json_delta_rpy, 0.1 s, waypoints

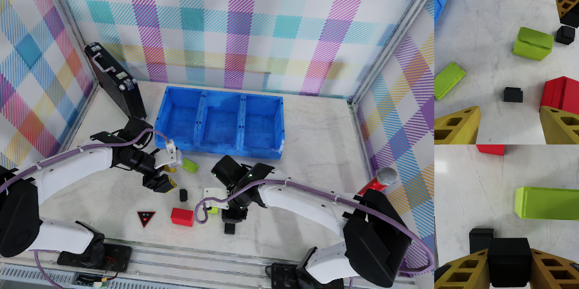R 156 -66 77, 4 23 -97, 100 6 6, 31. L 227 112 113, 5 -65 -76, -96 -25 14, 56. Camera -128 -44 833, 57 4 -82, 10 -99 2

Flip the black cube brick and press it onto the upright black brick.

{"right": {"position": {"x": -13.1, "y": -15.3, "z": -7.7}, "rotation": {"roll": -9.0, "pitch": 1.2, "yaw": -3.3}, "grip": 0.25}, "left": {"position": {"x": -14.0, "y": 11.4, "z": -19.1}, "rotation": {"roll": 7.3, "pitch": -3.0, "yaw": -2.6}, "grip": 0.60}}
